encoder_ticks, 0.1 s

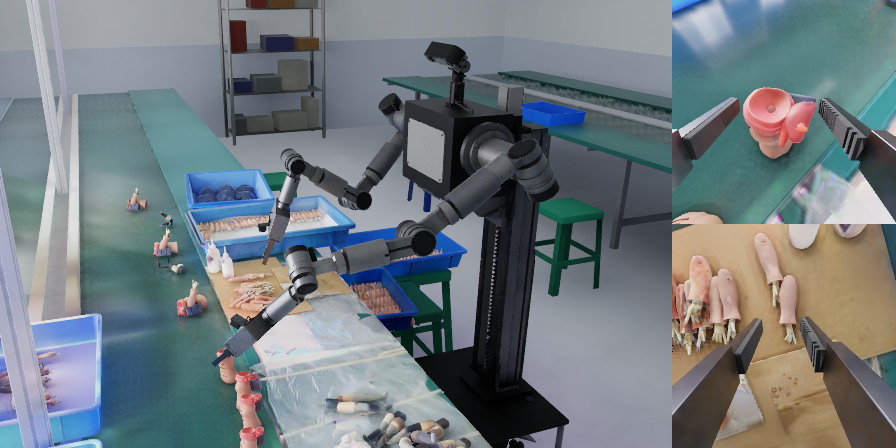R joints 138 -106 -89 -75 -20 104 17, 510 -217 74, 33 -9 -94, -26 -96 0, 33. L joints -146 -92 101 -26 -43 49 53, 726 253 48, 51 -49 -71, -69 -72 0, 66. Camera 943 1614 869, -32 -88 -34, -94 34 0
3616,843,1032,1196,1824,3233,2240,33,391,1004,3201,1755,1560,2601,2649,66

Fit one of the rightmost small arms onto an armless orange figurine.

3616,843,1032,1196,1824,3233,2240,31,394,1003,3201,1749,1561,2601,2642,25
